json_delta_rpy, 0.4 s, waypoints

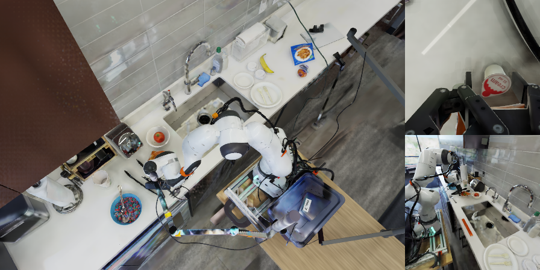R 402 471 196, 17 -18 -97, 68 73 -2, 53. Camera -145 622 1713, 34 -30 -89, -65 -76 0

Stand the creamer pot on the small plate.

{"arm": {"position": {"x": 2.9, "y": 2.0, "z": -5.0}, "rotation": {"roll": 0.6, "pitch": -0.3, "yaw": -0.1}}}
